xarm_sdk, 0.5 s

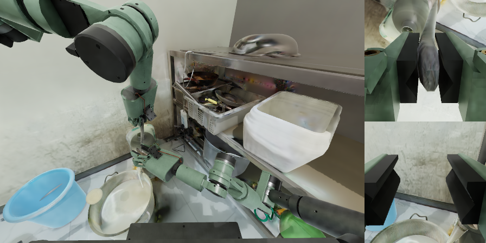R 435 182 741, 56 81 -16, 82 -57 -7, 36. L 480 158 859, 46 30 -84, -78 59 -21, 11. Base. Camera 102 -3 1123, 81 1 -58, -1 -100 -2
right.set_servo_cartesian([435.3, 182.4, 741.0, -155.5, -79.9, 30.8])
right.set_gripper_position(400)
left.set_servo_cartesian([480.0, 158.5, 859.3, -165.8, 30.1, -120.1])
left.set_gripper_position(125)
base.move(0.0, 0.0, 0.0)

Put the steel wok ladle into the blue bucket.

right.set_servo_cartesian([435.3, 182.3, 741.1, -155.4, -79.9, 30.6])
right.set_gripper_position(423)
left.set_servo_cartesian([452.5, 204.0, 803.8, -180.9, 32.7, -131.5])
left.set_gripper_position(0)
